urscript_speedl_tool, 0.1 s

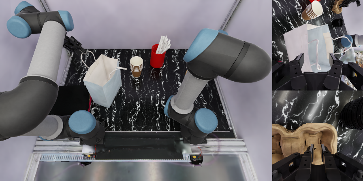R 410 848 663, -21 97 -13, -83 -24 -50, 16. L -288 588 588, 67 73 -14, 64 -66 -41, 55. Camera 941, 0 86 52, 100 0 0

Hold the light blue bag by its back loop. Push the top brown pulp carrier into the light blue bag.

speedl(in_tool([-0.003, 0.001, 0.031, 0.00, 0.00, 0.00]), a=5) # right
rq_move(207) # right
speedl(in_tool([0.000, 0.000, 0.000, 0.00, 0.00, 0.00]), a=5) # left
rq_move(213) # left
